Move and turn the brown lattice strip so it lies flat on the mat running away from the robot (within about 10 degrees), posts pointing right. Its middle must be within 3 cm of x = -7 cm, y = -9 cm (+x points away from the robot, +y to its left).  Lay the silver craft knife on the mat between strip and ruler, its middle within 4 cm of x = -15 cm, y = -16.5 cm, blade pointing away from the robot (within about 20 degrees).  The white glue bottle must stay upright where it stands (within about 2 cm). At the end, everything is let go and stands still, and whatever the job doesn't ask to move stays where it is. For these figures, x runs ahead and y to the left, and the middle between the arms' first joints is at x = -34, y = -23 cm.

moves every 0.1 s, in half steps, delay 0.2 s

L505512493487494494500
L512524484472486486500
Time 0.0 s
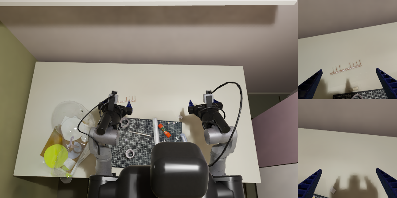C570 R568781351486556582599502515104e579779246 L463783351512557582598504483103e450779245

L516522483467484485492e487488559
L516522485470484487492e476484556
L514526484470482489491
L518526483468480487495
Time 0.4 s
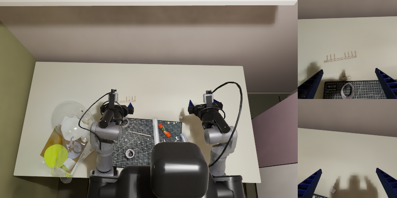C570 R568781351486556582599502515104e579779246 L465788347510572569599491495096e450778254

L518526483470480489492e481480549
L516526483472478490494e397452551
L513532480470478492492
L511532478471478494494
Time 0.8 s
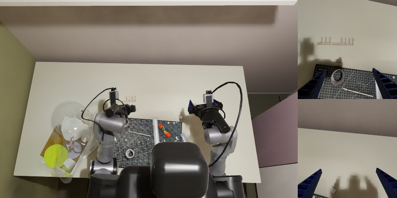C570 R568781351486556582599502515104e579779246 L469794343509585553597481514087e445773263

L517532477472476492491e452452544
L513532480473474494494e468458539
L515534477475472496491
L517534477477470496493
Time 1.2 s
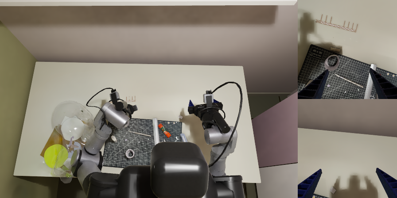C570 R568781351486556582599502515104e579779246 L472800338506593535591480536077e432765272

L520538475479468495489
L518538475479468495493
L520540473481468495489e507498509
L520540473483464497492
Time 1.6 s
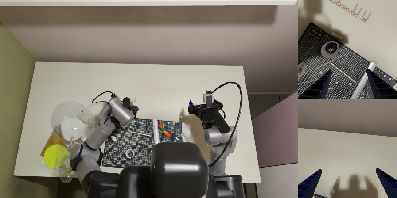C570 R568781351486556582599502515104e579779246 L476808333504598521579484559065e433762275

L522540470488464498488
L523542468488464498492e509508494
L521546466488464498488e503506495
L520544471490464498491
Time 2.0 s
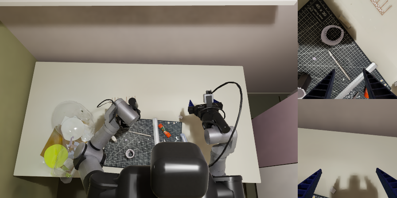C570 R568781351486556582599502515104e579779246 L481816327502599512559489580050e436764275

L525546468490464498488
L523544468490466500492
L515530477494478501495e495494505
L511524482496486501492e481486511
